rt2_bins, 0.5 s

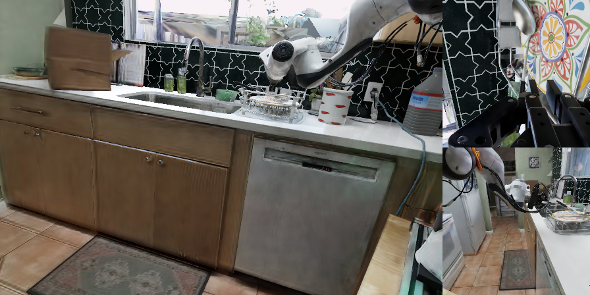R 735 -349 183, 49 -80 -35, -15 32 -93, 17. Camera 124 737 256, 60 -74 -32, -75 -65 10

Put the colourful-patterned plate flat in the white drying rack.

0 115 150 169 127 128 128 92
